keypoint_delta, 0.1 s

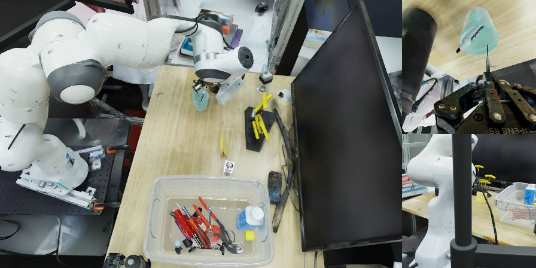R -20 816 717, -44 81 39, -67 -1 -74, 6. Camera 977, 0 86 50, 100 0 0

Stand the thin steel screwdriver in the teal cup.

R511528502496500495505500504
